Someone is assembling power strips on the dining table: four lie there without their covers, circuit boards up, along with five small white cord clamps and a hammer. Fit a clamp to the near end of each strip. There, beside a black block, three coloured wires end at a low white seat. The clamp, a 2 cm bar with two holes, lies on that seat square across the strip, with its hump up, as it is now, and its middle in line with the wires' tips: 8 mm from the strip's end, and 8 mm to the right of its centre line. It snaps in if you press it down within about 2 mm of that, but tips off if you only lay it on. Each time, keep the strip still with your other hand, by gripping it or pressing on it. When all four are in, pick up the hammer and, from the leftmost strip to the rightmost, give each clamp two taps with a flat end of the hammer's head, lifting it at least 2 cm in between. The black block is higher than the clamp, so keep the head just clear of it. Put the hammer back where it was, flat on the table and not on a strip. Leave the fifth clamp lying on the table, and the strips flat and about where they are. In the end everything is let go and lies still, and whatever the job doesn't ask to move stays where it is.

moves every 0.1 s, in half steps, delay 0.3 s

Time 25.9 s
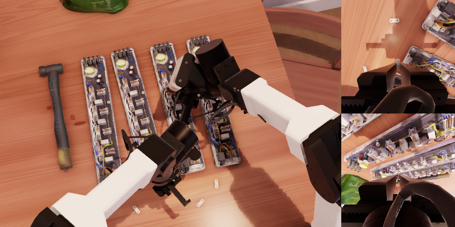C571 R492761354435574520470499405006 L491767302500600501440499580006

R443528515 L495506519502530500494
R450528512 L496506516500526500494
R464518512 L499504514500520500494
R481522510 L500510510502520500494
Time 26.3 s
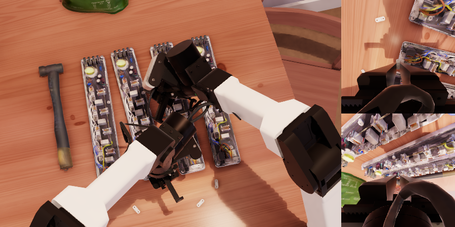C571 R478766356435573521469499405006 L490768305500600500458499591006

R493528511 L500514508502522500494
R496530509 L500514508502520500494
R496526507 L499512506500518500494
R497522505 L499510506500514498494
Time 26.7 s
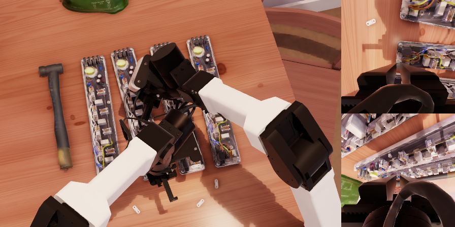C571 R474769356435573521469499405006 L490770307499600500468499595006

R501520504 L499504504500508498495
R505520503
R510520502
R510520502
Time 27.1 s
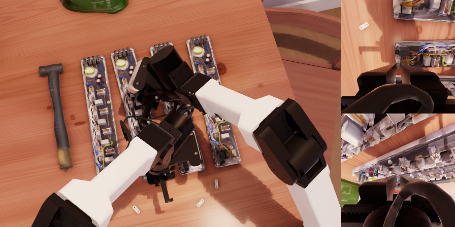C571 R473772357435573521469499405006 L490772308500600501477499597006

R510520500
R510518500497502495500
R512520501498502493500
R512518501498502493500
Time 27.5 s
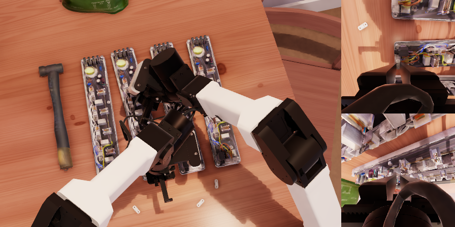C571 R473772357434571522469500405006 L490772308500600501477499597006

R512518501498502493500
R510518500497502495500
R510516500
R508514500
R508516500499502494500
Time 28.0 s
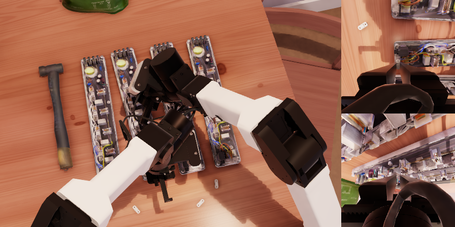C571 R473772357433571522469500405006 L490772308500600501477499597006

R508514500499502494500
R510514500499502494500 L500502502
R508514500 L498502501
R508514500499502496500 L498508501
R508514500 L498514500
R510514500 L500512498
R510514500499502494500 L500514498
